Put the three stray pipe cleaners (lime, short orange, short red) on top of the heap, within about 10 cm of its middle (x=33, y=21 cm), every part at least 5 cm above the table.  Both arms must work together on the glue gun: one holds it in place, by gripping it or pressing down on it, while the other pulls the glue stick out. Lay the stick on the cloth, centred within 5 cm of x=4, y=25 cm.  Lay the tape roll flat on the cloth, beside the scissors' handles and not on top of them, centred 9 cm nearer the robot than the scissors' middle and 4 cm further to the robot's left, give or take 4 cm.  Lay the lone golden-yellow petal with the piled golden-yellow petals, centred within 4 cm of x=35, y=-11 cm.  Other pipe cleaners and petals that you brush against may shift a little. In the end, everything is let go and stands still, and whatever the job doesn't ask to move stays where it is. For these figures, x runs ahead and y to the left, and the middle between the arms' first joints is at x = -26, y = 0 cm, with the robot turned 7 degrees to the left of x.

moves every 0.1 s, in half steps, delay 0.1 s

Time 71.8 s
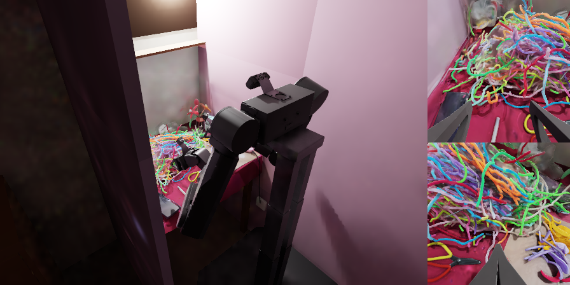C534 R485696556435570530541498591000e587692520 L453693498433554551561502579069e472684405

R491522511504486493500e495496509
R492538519503482490500e493494512
R492548522505478488500e492494516
R496558523503474484500e490492518
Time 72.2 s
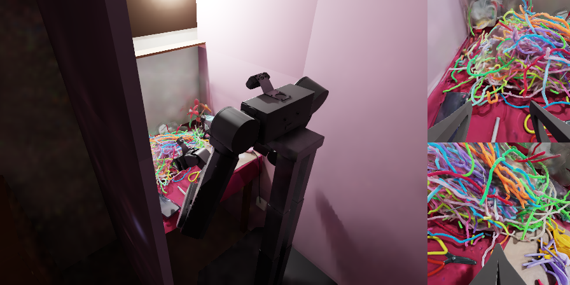C534 R483700556434571524528493596000e585691522 L453693498433554551561502579069e472684405

R501564521501470483500e489490522
R508564522498470483500e489490525
R514566517496468483500e492488525
R521564515494468485500e494488523
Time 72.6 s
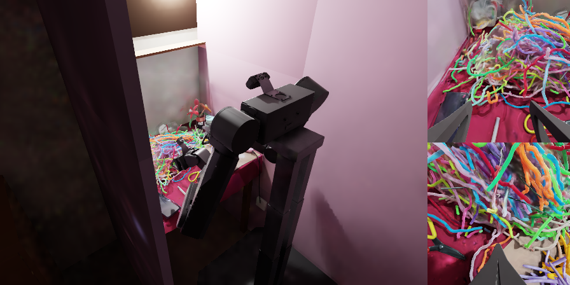C534 R482711557438578509501489599000e583690525 L453693498433554551561502579069e472684405

R528560513493470486500e495488525
R532552508491472490500e496488523
R532544506489474491500e496490520
R529534506491480492500e496490517
